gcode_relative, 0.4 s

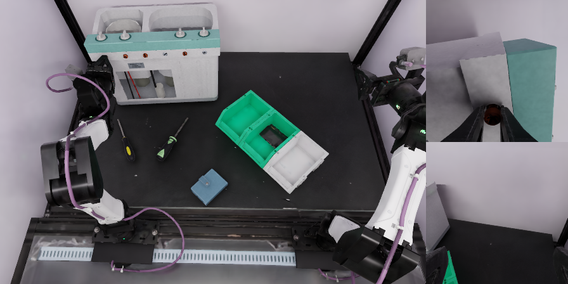R 335 -353 404, 95 26 -19, 26 -96 -1, 86. L 464 390 273, 99 10 -1, 2 -17 98, 13. Camera -176 22 955, 47 3 -88, 4 -100 -1

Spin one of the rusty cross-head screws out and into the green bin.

T1 G91 G1 X0.0 Y0.0 Z0.0 A0.0 B0.0 C0.0 S86.3
T2 G91 G1 X-1.8 Y-1.7 Z0.6 A0.1 B0.0 C0.2 S0.0
